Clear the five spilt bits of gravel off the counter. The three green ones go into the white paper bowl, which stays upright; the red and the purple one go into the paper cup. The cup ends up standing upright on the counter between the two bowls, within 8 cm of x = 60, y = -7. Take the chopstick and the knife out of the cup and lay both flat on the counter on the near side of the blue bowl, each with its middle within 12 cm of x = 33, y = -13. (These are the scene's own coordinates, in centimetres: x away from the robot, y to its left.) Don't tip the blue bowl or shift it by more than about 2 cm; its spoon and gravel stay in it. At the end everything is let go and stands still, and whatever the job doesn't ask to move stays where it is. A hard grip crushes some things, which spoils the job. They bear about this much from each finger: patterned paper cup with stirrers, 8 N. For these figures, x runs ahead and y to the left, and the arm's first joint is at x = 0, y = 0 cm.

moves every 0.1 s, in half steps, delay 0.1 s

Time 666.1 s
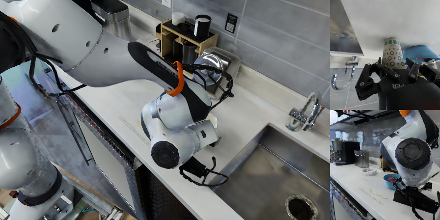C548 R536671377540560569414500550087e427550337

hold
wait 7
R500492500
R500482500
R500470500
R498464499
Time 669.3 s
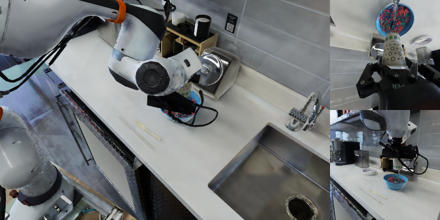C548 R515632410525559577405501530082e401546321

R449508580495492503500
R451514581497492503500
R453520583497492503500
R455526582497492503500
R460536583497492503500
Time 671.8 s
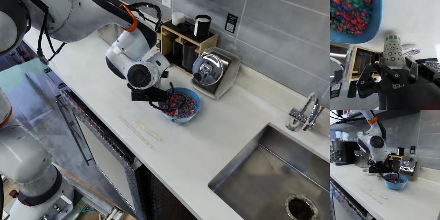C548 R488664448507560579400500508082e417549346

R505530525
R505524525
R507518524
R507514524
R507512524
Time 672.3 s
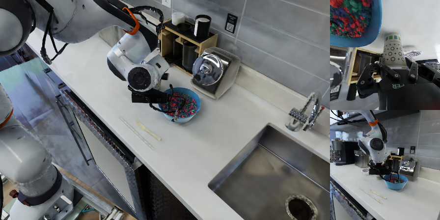C548 R488667448507561579400500508082e418549348

R506512521
R504512514
R504508508
R502502501
hold
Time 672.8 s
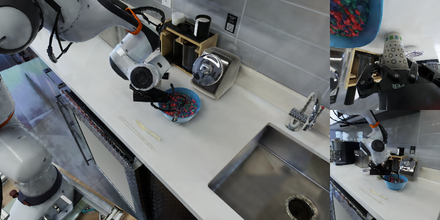C548 R488669452506561579400500507082e420550350

R501494496
R498494496
R498494496
R497494497
R497494497
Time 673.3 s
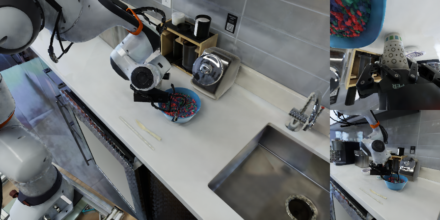C548 R489669452506561579400500508082e420551351

R497494497
R497494497
R497496497
R497498497
R495500496
R495502496
R495502496
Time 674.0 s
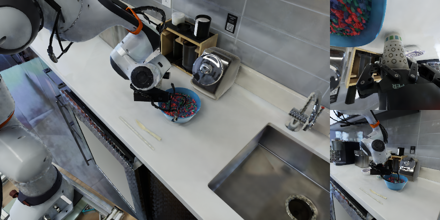C548 R489668452506560579400500508082e420550350

R495502496
R497500497
hold
hold
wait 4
R496502499500498500506
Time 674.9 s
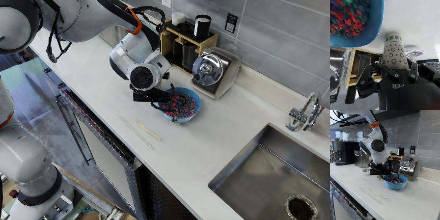C548 R488668451506560579400500508082e419550350

R493500499500498500506
R490500500500498500505
R488498498
R490490487
R492482475
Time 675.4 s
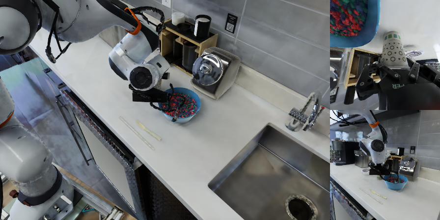C548 R487668451505560580400499507088e418550349

R494468456
R496458442
R495446434
R495438431
R492430437
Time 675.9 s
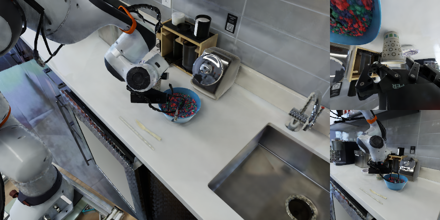C548 R486662443506560580400501507088e414548341

R493426442
R494422451
R494418456
R495418465
R497418469
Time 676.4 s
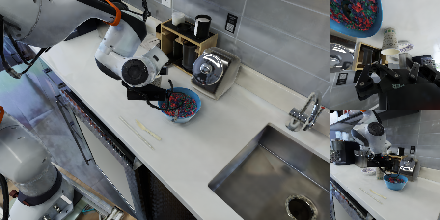C548 R486648436505560580400500506088e406546329

R498442477
R501466483
R502488488
R505500491
R508502494
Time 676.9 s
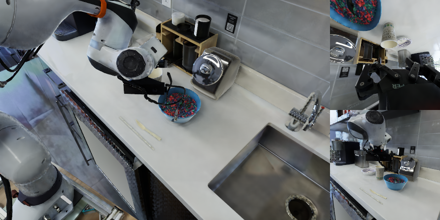C548 R484641434505559581400500507088e400546322

R508500494
R508500496
R506498499
R505498504
R505496504
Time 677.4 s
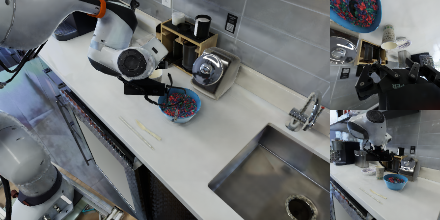C548 R485641433505560579400500507088e400546322

R505496504
R505496504
R505498504
R503498503
hold
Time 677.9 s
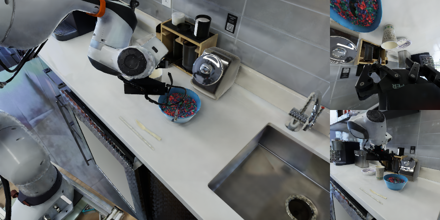C548 R485641433505560580400500507088e400546322

hold
hold
hold
hold
hold
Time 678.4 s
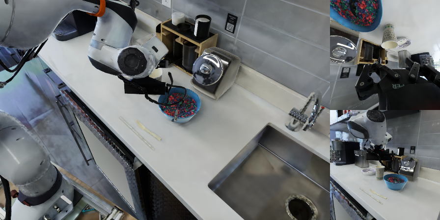C548 R485640433505560580400500507088e400546322

hold
hold
hold
hold
hold
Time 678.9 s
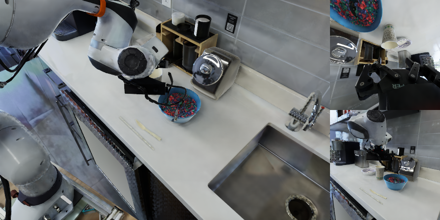C548 R485641433505560580400500507088e400546322

hold
hold
hold
hold
hold
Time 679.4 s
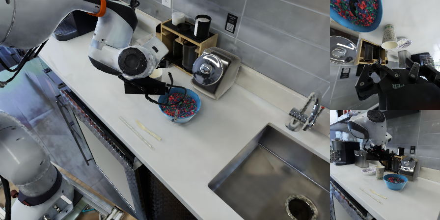C548 R485641433505560580400500507088e400546323

done
